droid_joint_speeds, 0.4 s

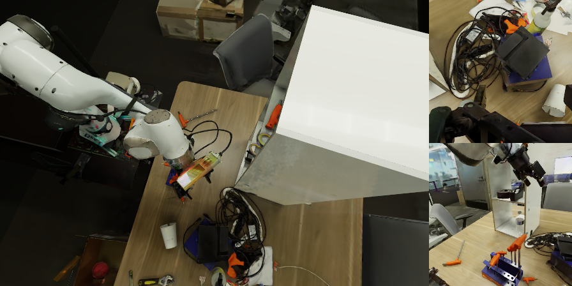R joints 2 -2 -17 -127 -37 152 -135, 608 -197 454, 43 -40 -81, -55 -83 11, 82. Camera 681 -255 1271, -8 29 -95, 96 27 0

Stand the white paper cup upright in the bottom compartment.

[-0.08, 0.13, -0.06, -0.06, 0.08, 0.14, -0.02, 0.00]
